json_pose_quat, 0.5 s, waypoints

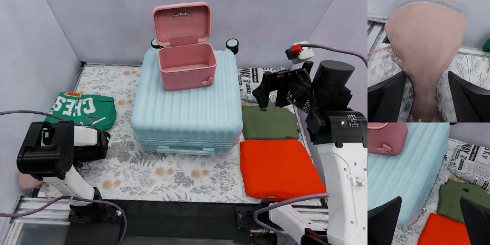R 314 -247 376, 86 32 -39, 35 -94 0, 89. L 167 478 52, -16 97 -20, 98 17 3, 64. Camera -97 -3 847, 51 0 -86, 3 -100 1
{"right": {"position": [0.314, -0.247, 0.376], "rotation": [0.098, -0.819, -0.150, -0.545], "gripper": 0.089}, "left": {"position": [0.167, 0.478, 0.052], "rotation": [0.476, -0.489, -0.599, -0.418], "gripper": 0.064}}

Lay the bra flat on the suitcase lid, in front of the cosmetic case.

{"right": {"rotation": [0.098, -0.818, -0.150, -0.546]}, "left": {"position": [0.168, 0.475, 0.063], "rotation": [0.485, -0.507, -0.579, -0.415], "gripper": 0.022}}
